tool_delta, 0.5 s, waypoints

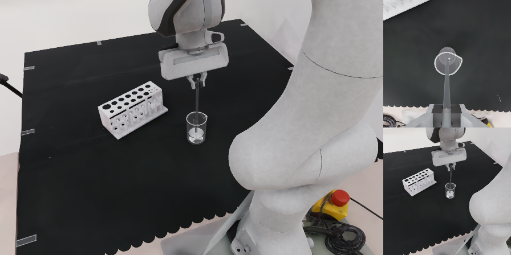R 27 508 693, 15 93 -34, 91 0 41, 7. Camera 742, 1 71 71, 100 -2 0

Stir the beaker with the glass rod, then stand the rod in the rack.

R511490496506506501493
